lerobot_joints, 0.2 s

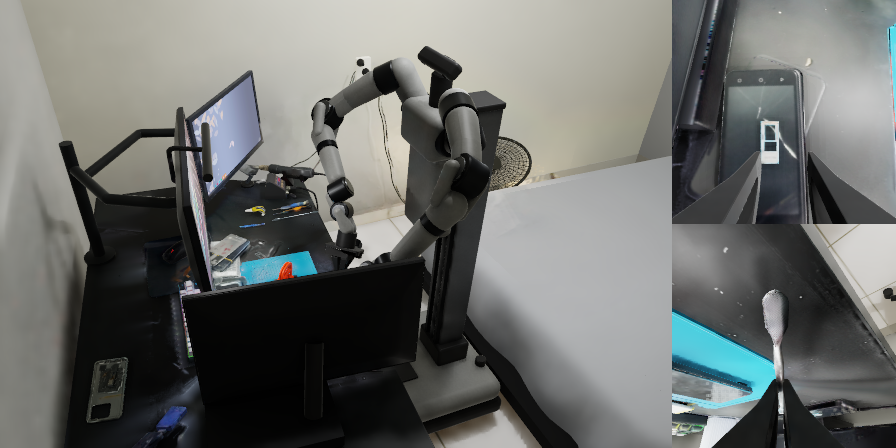R joints -58 20 -91 -103 -92 -28 -40, 329 118 51, 33 36 -87, -73 68 0, 3. L joints -67 59 -105 -85 99 -9 12, 446 340 67, 67 -1 -74, -1 -100 -1, 29. Camera 765 1258 1070, -29 -77 -56, -94 35 0
{"right_j1.pos": -57.7, "right_j2.pos": 19.7, "right_j3.pos": -91.0, "right_j4.pos": -103.3, "right_j5.pos": -92.3, "right_j6.pos": -27.8, "right_j7.pos": -39.8, "right_grip.pos": 3, "left_j1.pos": -67.2, "left_j2.pos": 59.1, "left_j3.pos": -104.9, "left_j4.pos": -84.7, "left_j5.pos": 98.9, "left_j6.pos": -8.5, "left_j7.pos": 11.6, "left_grip.pos": 32}

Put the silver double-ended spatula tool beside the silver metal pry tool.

{"right_j1.pos": -58.3, "right_j2.pos": 20.5, "right_j3.pos": -91.0, "right_j4.pos": -105.1, "right_j5.pos": -91.6, "right_j6.pos": -27.3, "right_j7.pos": -41.2, "right_grip.pos": 0, "left_j1.pos": -67.2, "left_j2.pos": 59.1, "left_j3.pos": -104.9, "left_j4.pos": -84.7, "left_j5.pos": 98.9, "left_j6.pos": -8.5, "left_j7.pos": 11.6, "left_grip.pos": 33}
